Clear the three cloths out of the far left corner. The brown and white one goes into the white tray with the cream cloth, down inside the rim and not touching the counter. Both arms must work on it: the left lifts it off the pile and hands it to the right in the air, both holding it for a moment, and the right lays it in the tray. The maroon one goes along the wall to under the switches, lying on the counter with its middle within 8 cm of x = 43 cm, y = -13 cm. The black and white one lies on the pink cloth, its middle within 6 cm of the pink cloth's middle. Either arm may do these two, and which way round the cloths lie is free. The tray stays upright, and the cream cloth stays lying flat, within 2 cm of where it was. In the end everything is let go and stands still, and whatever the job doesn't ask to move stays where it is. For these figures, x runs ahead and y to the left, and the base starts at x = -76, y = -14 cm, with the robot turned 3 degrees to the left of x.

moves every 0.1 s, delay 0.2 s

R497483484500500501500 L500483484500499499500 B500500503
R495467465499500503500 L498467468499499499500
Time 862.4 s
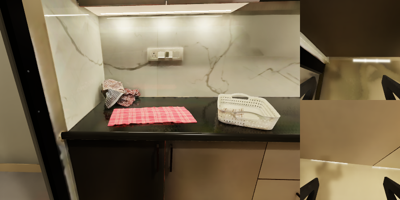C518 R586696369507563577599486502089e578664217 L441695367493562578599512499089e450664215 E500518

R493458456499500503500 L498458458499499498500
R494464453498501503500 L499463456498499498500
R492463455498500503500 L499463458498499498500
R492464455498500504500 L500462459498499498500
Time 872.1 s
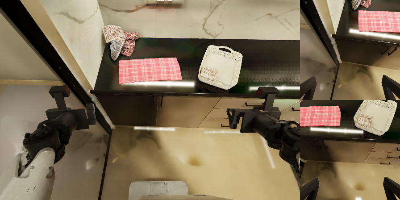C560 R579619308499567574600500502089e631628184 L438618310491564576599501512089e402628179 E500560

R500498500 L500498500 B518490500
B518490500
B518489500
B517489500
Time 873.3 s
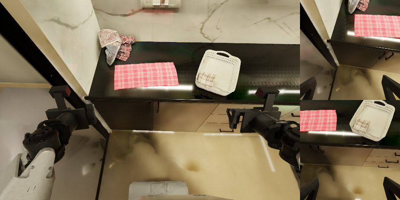C560 R580617308499567574600500502089e631627184 L439616310491564576599501511089e403626179 E500560

B517490500
B517490500
B517490500
B517490500
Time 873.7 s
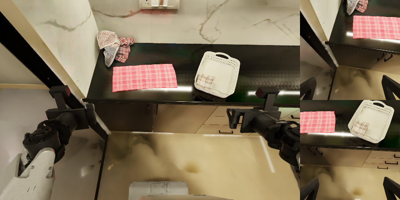C560 R579618305500567574600500501089e629627180 L438617307491564576599501511089e401627177 E500560

B517489500
B518489500
B518489500
B518489500
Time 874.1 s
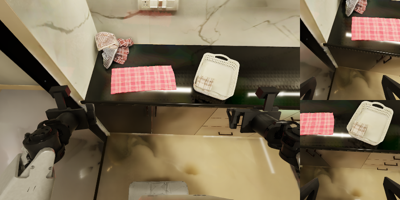C561 R582618307499567574600500501089e633628183 L441617309491564576599501511089e405628179 E500560

B517490500
B517490500
B517490500
B517490500
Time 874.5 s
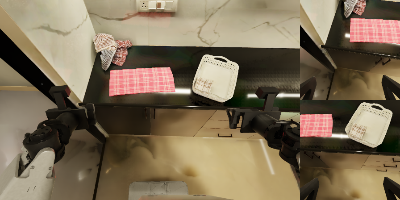C560 R578614311498567574600500503089e631623187 L437613311490564576599501512089e403623180 E500560

B517489500
B518489500
B518489500
B518489500
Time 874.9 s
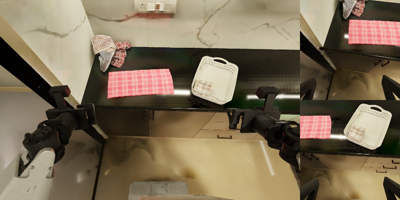C560 R579619307500567574600500501089e630628182 L438618310491564576599501511089e401628179 E500560

B518490500
B517490500
B517490500
B517490500
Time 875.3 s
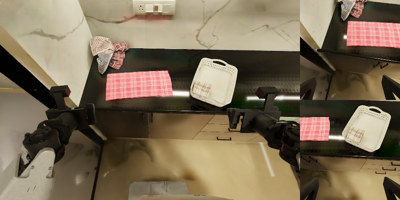C560 R579619306499567574600500501089e630629182 L438618308491564576599501511089e402628177 E500560

B517489500
B517489500
B517489500
B517489500
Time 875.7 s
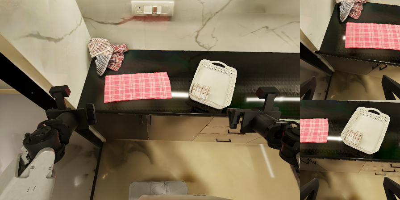C560 R579615308500567574600500501089e630625184 L438614311491564576599501511089e401625181 E500560

B517490500
B518490500
B518490500
B518490500
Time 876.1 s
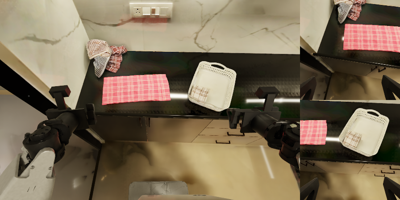C560 R577620311499567574600500502089e629629187 L436619312491564576599501512089e401629181 E500560

B517489500
B517489500
R500498500 B517489500
B517490500
